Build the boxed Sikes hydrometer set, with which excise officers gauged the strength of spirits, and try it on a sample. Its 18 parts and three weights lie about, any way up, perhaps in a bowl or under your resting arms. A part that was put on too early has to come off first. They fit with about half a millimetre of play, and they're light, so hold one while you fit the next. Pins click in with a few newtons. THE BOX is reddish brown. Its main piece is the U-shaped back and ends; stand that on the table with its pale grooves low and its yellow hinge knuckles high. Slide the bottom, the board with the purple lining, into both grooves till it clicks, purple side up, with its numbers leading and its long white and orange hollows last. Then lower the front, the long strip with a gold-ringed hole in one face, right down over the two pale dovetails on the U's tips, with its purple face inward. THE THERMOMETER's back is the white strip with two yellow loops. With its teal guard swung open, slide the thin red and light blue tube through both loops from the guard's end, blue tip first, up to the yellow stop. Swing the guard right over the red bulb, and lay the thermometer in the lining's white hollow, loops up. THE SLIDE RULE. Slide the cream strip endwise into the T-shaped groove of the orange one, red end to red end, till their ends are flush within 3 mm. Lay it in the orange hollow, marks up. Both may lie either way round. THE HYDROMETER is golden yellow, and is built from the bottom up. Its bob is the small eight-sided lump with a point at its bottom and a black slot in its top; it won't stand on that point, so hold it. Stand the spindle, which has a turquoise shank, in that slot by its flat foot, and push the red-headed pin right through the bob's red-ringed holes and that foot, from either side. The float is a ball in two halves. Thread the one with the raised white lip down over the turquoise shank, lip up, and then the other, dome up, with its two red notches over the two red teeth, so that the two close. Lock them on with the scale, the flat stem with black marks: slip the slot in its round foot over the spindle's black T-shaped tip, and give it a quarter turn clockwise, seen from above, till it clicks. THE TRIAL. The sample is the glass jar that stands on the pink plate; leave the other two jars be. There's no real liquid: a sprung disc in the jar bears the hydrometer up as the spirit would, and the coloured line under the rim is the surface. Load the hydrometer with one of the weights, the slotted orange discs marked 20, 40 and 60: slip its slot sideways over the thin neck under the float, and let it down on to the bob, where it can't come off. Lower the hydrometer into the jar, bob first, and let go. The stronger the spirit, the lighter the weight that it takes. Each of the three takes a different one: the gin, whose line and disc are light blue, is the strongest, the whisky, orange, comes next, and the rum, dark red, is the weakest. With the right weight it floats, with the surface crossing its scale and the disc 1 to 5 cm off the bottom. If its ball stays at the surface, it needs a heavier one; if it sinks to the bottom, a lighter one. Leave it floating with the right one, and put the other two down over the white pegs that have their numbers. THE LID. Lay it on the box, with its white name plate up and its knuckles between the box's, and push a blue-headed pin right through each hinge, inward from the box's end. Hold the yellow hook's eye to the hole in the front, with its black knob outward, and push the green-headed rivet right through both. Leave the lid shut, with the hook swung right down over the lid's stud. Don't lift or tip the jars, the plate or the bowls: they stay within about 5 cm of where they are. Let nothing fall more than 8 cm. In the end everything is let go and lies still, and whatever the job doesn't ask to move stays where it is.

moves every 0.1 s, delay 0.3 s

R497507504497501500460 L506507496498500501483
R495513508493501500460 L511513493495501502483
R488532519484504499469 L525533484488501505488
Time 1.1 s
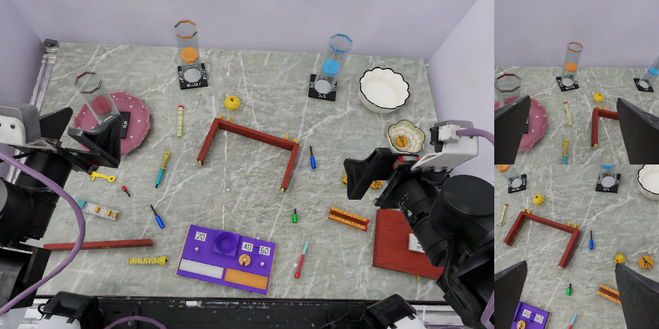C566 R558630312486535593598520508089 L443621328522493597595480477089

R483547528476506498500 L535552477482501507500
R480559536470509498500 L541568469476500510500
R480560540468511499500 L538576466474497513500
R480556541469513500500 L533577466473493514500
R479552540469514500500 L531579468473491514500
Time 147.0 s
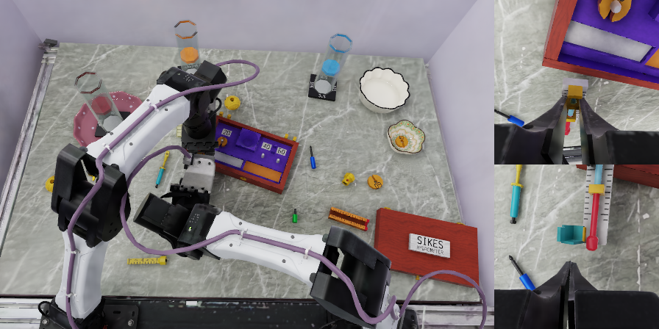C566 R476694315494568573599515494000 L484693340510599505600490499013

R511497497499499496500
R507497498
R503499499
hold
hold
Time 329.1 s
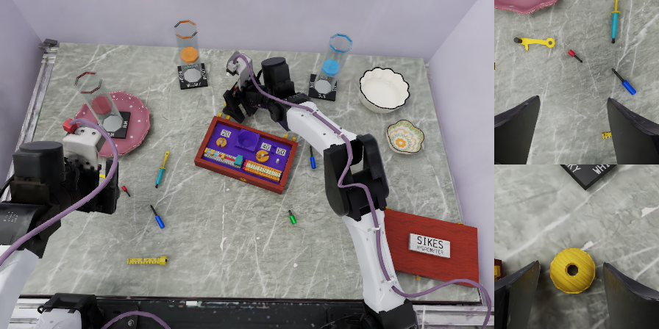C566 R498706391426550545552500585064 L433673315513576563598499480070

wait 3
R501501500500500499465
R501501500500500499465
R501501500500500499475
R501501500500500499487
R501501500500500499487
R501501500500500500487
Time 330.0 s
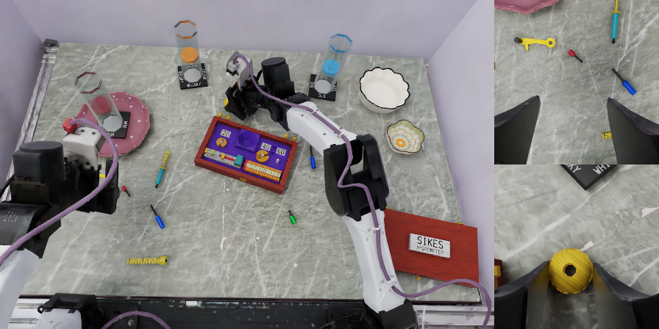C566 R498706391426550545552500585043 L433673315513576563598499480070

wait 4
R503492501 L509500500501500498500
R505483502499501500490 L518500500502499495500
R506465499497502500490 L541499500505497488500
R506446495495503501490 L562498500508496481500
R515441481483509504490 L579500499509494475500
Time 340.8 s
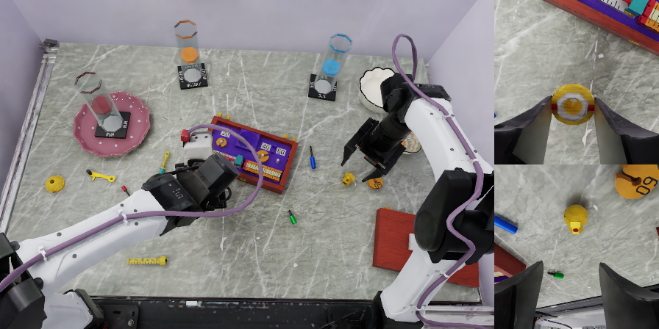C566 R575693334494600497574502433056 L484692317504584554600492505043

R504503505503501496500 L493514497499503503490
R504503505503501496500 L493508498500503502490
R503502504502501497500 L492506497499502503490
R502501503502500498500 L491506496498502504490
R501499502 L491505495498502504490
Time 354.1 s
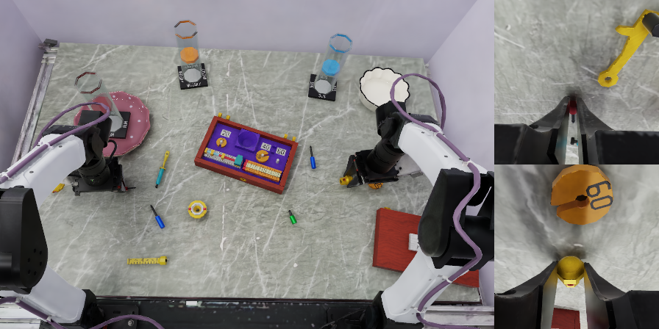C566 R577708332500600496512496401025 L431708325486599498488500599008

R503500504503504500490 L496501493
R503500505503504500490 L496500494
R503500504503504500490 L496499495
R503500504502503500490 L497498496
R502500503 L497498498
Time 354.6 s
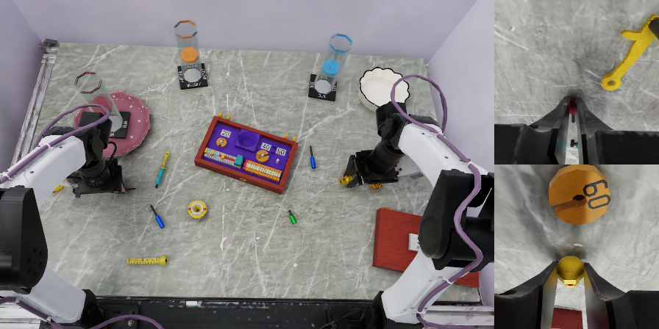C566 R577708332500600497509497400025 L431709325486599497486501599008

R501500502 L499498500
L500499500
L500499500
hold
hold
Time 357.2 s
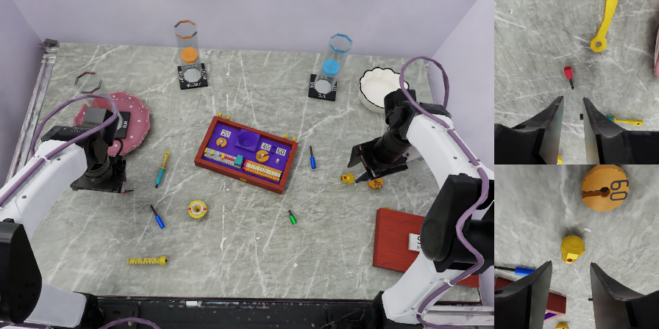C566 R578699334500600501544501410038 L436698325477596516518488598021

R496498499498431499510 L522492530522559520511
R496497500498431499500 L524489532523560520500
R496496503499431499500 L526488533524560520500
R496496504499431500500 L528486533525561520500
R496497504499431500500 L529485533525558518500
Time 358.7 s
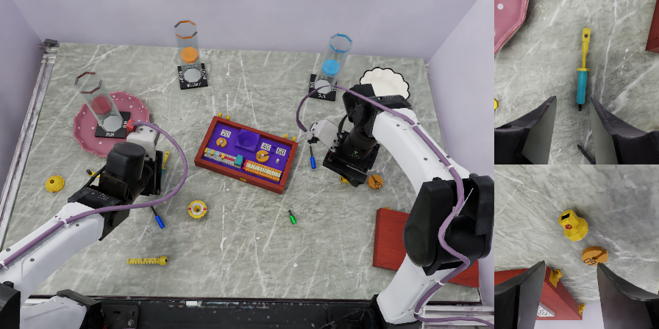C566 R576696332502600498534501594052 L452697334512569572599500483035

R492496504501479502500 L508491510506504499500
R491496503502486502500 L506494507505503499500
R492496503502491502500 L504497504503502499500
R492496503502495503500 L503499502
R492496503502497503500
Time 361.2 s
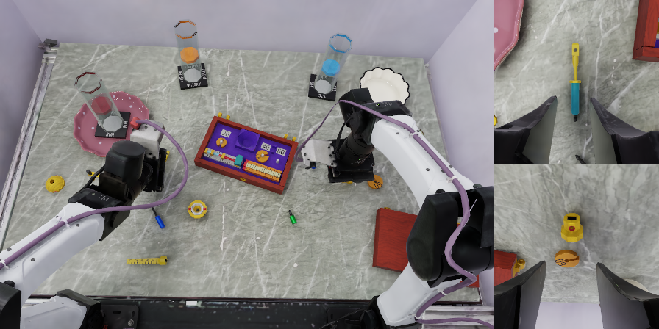C566 R573695332498600499494500600047 L454697335516567572597501477031

R496517503501497509500 L502510506494499500500
R493518503501496505500 L501512505497498499500
R493517504501496504500 L501509507
R495516505501497502500 L501505509501498498500
R496516504500497502500 L502502511503498497500
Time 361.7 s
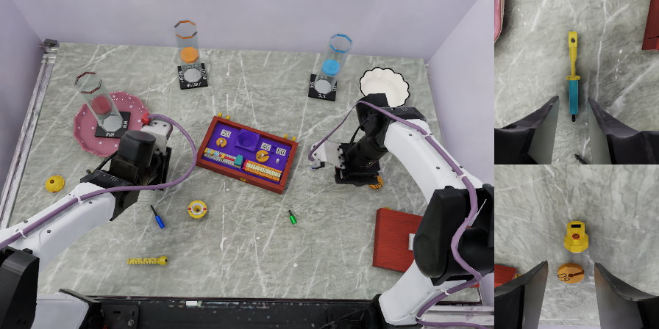C566 R575700331485599499496501600046 L455703336514578562597502476030

R496516503 L502502512504499497500
R496517502 L502503512504498497500
R497517500498498501500 L501502510504498497500
R497517499497498501500 L500502508503498498500
R497517499497498501500 L500501508503498498500
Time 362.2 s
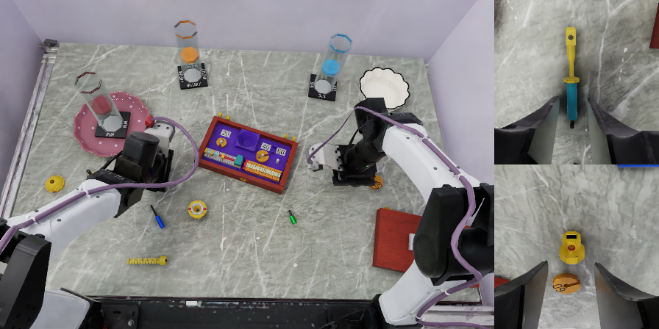C566 R574702333484599502495498600046 L456706336514578560597501476030

R497514500497498501500 L500500508503498498500
R497513499497498500500 L499499507503498498500
R497511499497498500500 L499499505502498498500
R497511499497498500500 L498499505
R498511498497498500500 L498499504
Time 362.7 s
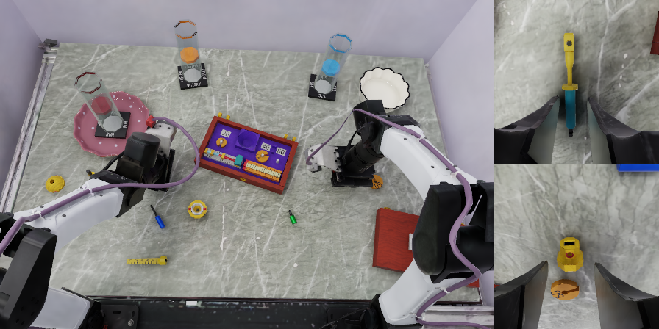C566 R574704333484599502495498600046 L456707337514578561597501476030

R498511498497498500500 L498499504
R499509498497498500500 L499499504
R499505499 L499499503
L500499502
hold
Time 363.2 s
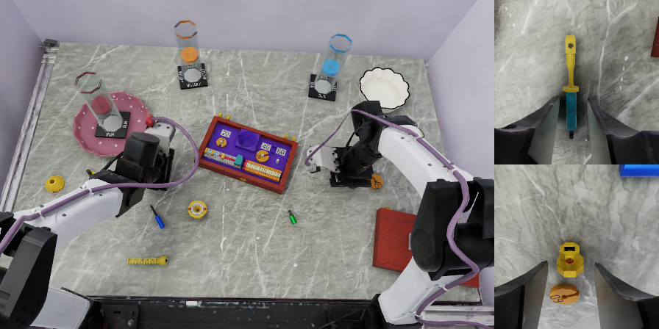C566 R574707333484599499494500600046 L456707338514577562597500477030

hold
hold
hold
hold
R500499502
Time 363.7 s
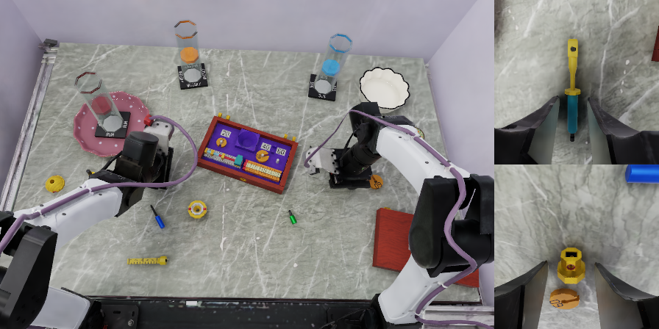C566 R574707332484599499493500600046 L456707338514577563598500478030

R500499502
R500499502
R500499502
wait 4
R500499501501501500465 L500500500500500500470
R500499501501501500465 L500500500500500500470
R500499501501501500475 L500500500500500500480
R500499500500500500487 L500500500500500500491
R500499499500500500487 L500500500500500500491
R500499499500500500487 L500500500500500500491
hold
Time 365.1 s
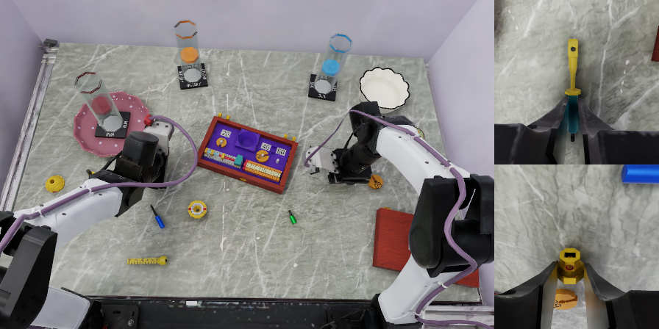C566 R574707333484599499493499600025 L456707338514577563598500478009

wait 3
R501491499 L501491500
R502482499500501500490 L503483499500501500491
R498464498500500501490 L505464497498501499491
R494447496500498502490 L507446496497501498491
R469450488501493511490 L522438484487502489491
R445462478500487520490 L535443467475502482491
R423482467499481527490 L547460443458504475491
R413494464498478532490 L553474425447505471491
R410501463498477534490 L559480415440506468491
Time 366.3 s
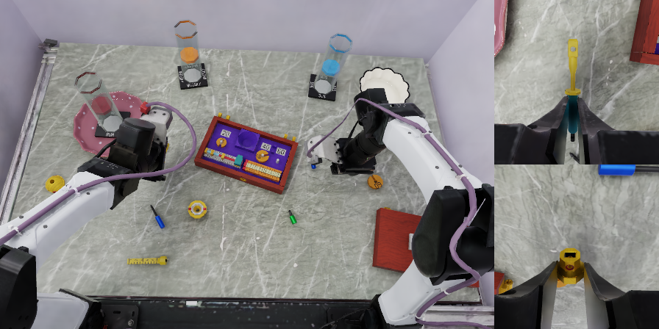C566 R568694334477597503489494599025 L460691339520578559597491478009

R407499470501477536490 L562480409437507467491
R405496475503477538490 L560475414440506468491
R403493476505477539490 L557468422446505469491
R408491478505479539490 L547474446459504476491
R413491480504480538490 L538481467470503482491
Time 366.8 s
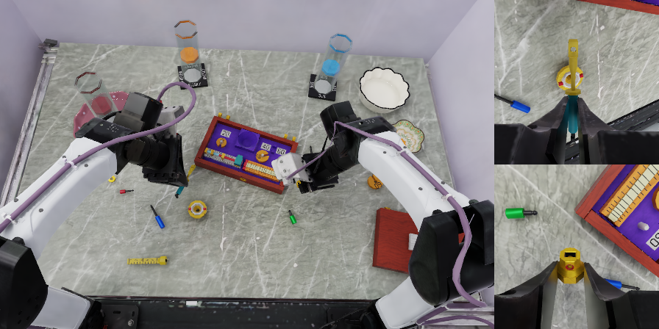C566 R535694322445583490465488593025 L477684317550586506586451491009

R430492486503484532490 L528487486482502488491
R445495490501488525490 L520490494489501492491
R464498493499493518490 L514489496494501494491
R476499495498495513490 L511488496496501495491
R487501496498497508490 L509488496497502496491
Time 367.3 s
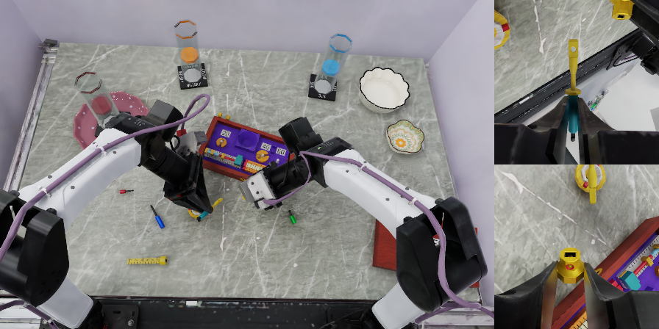C566 R505692316422559479452465580025 L488682305564574477577437510009

R493503496497498505490 L509489496497502496491
R496504496497499503490 L508489496497502496491
R497504496497499503490 L508490495497502496491
R497505495496499502490 L507491495497502497491
R498505495496499502490 L504494496498501498491
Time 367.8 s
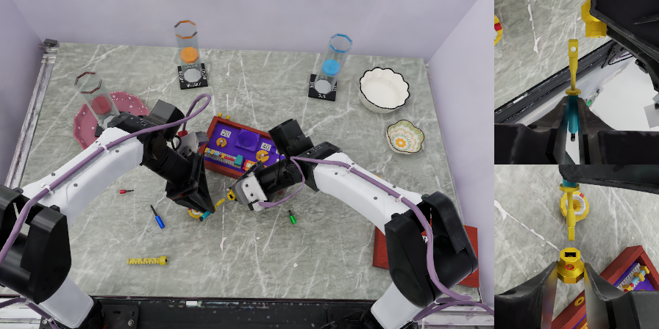C566 R500690316418552477452459578025 L489681306565572477576435511009

R499505495496500501490 L501497496
R500504496 L499500497
R500502498 L498501498
L498501499
L498501499
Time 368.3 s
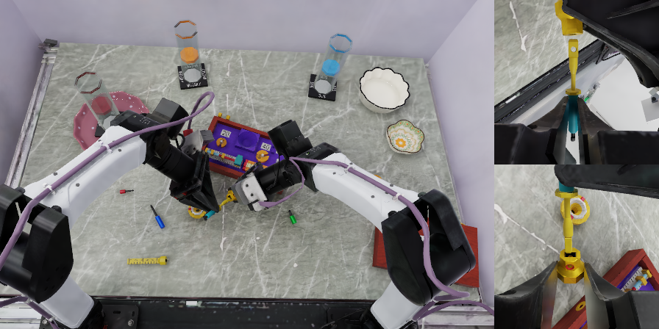C566 R500692315417550475452461579025 L492679305567569475573433510009

hold
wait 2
R498496505498503503490 L495495498498498500491
R495492511496507505490 L491488497496496500491
R488483520491513511490 L487477508486486498491
R483475528487519516490 L484466521477477495491
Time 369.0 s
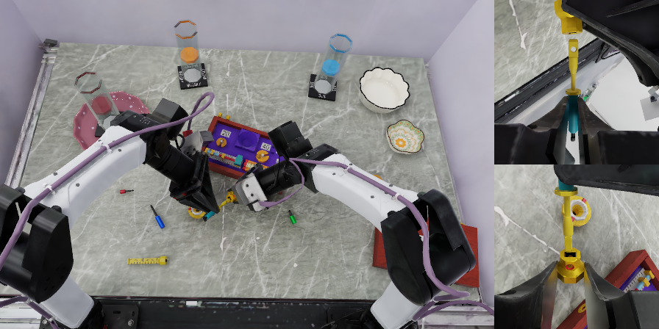C566 R499691315417549475453461579025 L491679305567570474574433511009

R478468533485522520490 L482455537468466493491
R477462538485523521490 L483450545461461491491
R474456542486524523490 L485452544454458490491
R472453543486525524490 L486452543451457489491
R477458539487523522490 L487452542452459488491
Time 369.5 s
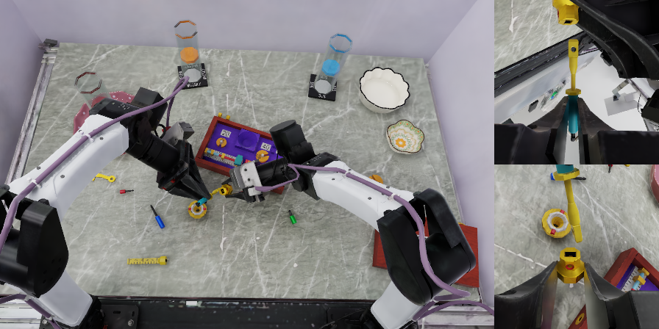C566 R494688320407534485474470592025 L486668313576561478563438546009

R481461537489522519490 L488452542455461488491
R487465531494519515490 L493467535465470490491
R490471526497516511490 L497481528476477492491
R494478521500513508490 L501491518488487495491
R497485518502510505490 L502498510494492496491
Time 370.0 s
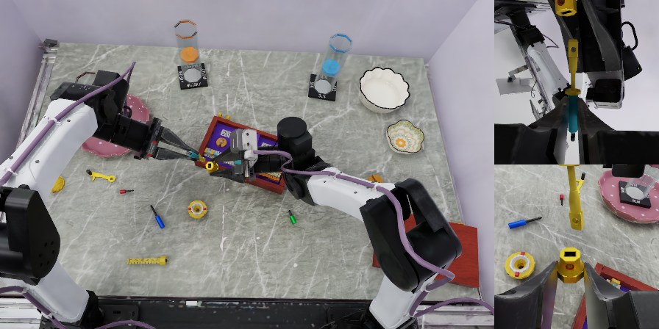C566 R487678330401512501500485599025 L481656328588546490523476594009

R499489516503509503490 L501497506499496497491
R500490515503508502490 L501497503501498497491
R500491515504508502490 L500494502502499498491
R500491515504508502490 L500494501502499498491
R500491514504507502490 L500495500
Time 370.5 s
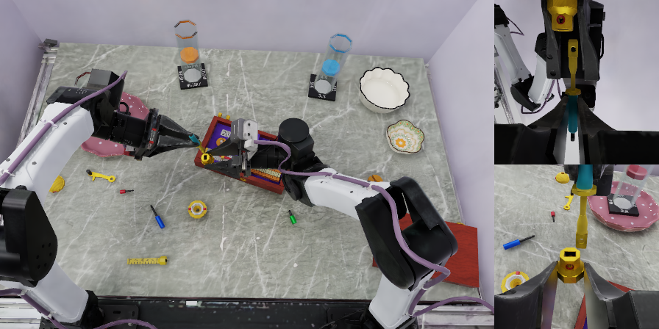C566 R485675331400507505504488599025 L482656333590543494512488599009

R500492511503505502490 L500494500503500498491
R500494507502504501490 L500495499
R500495504 L500495499
R500496502 L500496498
R500496500 L500498499
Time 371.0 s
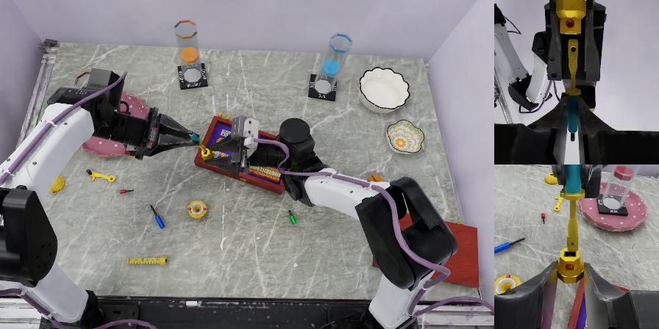C566 R485674334401506511510486599025 L482656333591542495511488599009

R499497499
R499497499
R500497499
R499497499
R499497499
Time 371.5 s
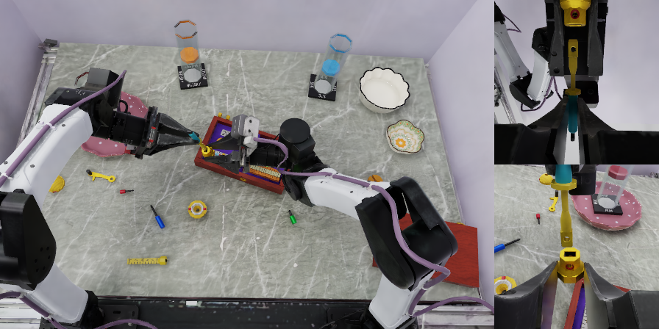C566 R485674335401506513512486598025 L482654333591541496511486598009

R500497499
R500497499
R499497500
R500497500
R500497500
R500497500
R500497500
R500497500
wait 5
L499503503
L498504505500501502491
L498504505
L498503506
L498499505
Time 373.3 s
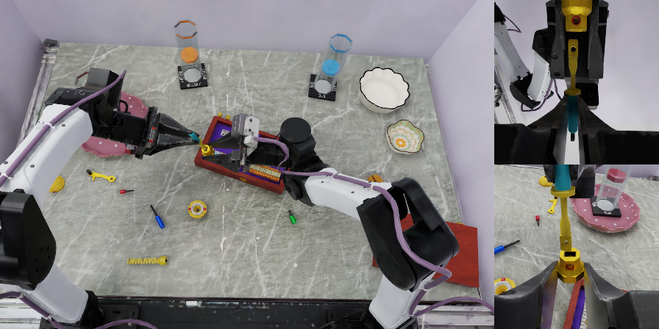C566 R485673335401506513512485598025 L482655333591541496512485598009

L498497505
L498497505
L498498505
L498499504
L498501503
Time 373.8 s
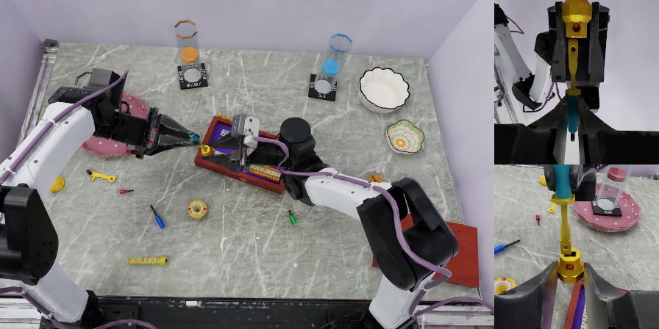C566 R485673335401506513512486598025 L482656333591541494513485598009

L498502502
L498502501
hold
hold
hold
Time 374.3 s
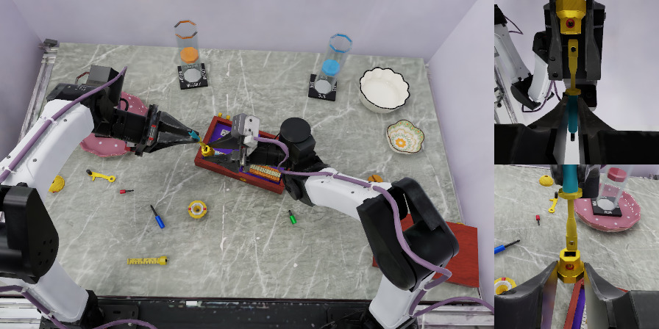C566 R485673335401506513512486598025 L482655334591542495512485598009

hold
hold
L503500499499501499491
L505501497498501498491
L504501497498501498491
L504500497
L504500498
L504500497
L504500497
L503500498
L503500498
L502500499
L502500498
L502500498
L502501498
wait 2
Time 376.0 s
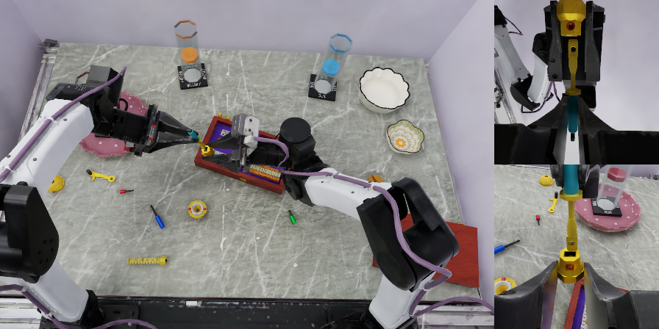C566 R485673335401506513512486598025 L481656334591542495512486598009

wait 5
L500502501
L499504502502500500491
L499504502
L499503501
hold
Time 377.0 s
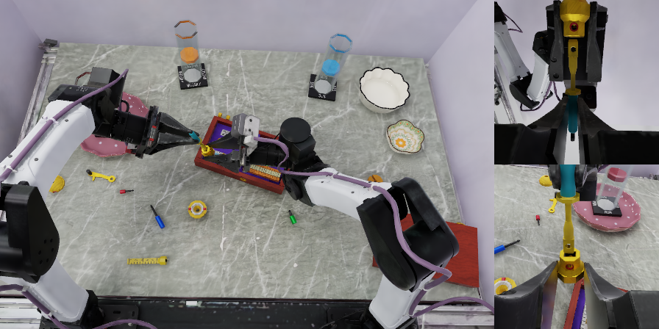C566 R485673335401506513512486598025 L482656334591541494512487598009

hold
L500501501
L500502501
L500504501
L501505501
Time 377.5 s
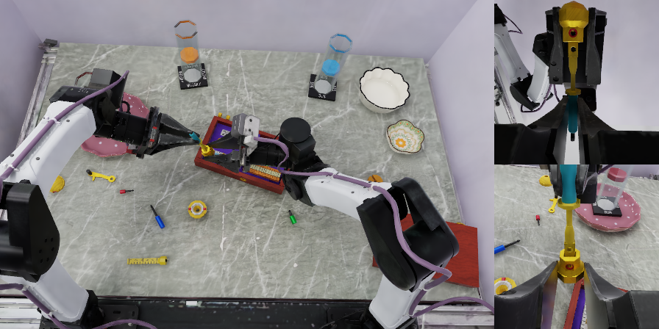C566 R485673335401506513512486598025 L482657334591541494512486598009

L501504501
L500503501
L500502501
hold
hold
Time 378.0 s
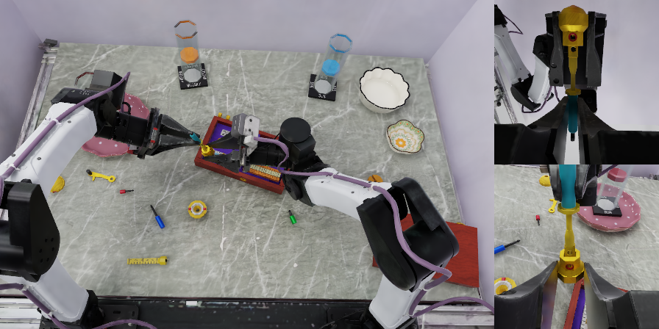C566 R485673335401506513512486598025 L482658334591540494512486598009

hold
L501503501
L501505501
L502507501
L502508501500500500491
R499495500502499501490 L502510501499500502491
R498491500504499502490 L501510501499500503491
R498490500504499503490 L500508501499500503491
R497487500505498503490 L500508500499499504491
